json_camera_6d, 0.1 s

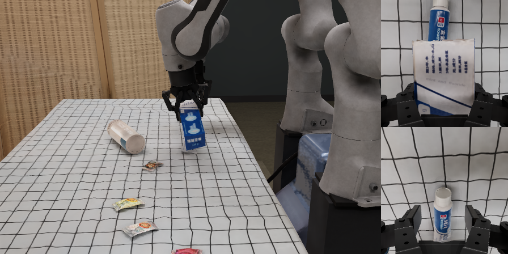R 4 -71 1416, -2 99 -14, 100 2 -2, 50. L -2 -35 1255, 17 88 45, 98 -18 -2, 50. Camera 438, 0 -96 -29
{"right": {"position": [0.004, -0.071, 1.416], "rotation": [0.014, 0.144, 0.989, 1.000, 0.015, -0.016], "gripper": 0.050}, "left": {"position": [-0.002, -0.035, 1.255], "rotation": [-0.059, -0.442, 0.895, 0.984, -0.176, -0.022], "gripper": 0.050}}

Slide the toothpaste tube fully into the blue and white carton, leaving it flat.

{"right": {"position": [0.001, -0.056, 1.411], "rotation": [0.022, 0.133, 0.991, 1.000, 0.013, -0.024], "gripper": 0.050}, "left": {"position": [0.001, -0.040, 1.247], "rotation": [-0.039, -0.458, 0.888, 0.980, -0.192, -0.056], "gripper": 0.010}}
